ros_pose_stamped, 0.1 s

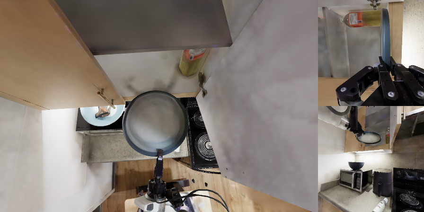R 469 -13 684, 96 -26 11, 12 1 -99, 15. Camera 475 -10 1351, 29 -4 -96, -14 -99 0
pose: {position: {x: 0.4689, y: -0.0134, z: 0.6841}, orientation: {x: -0.396, y: 0.535, z: -0.583, w: 0.465}}
gripper: {position: 0.0149}

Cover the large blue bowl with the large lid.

pose: {position: {x: 0.4313, y: 0.0073, z: 0.6610}, orientation: {x: -0.413, y: 0.522, z: -0.567, w: 0.485}}
gripper: {position: 0.0000}
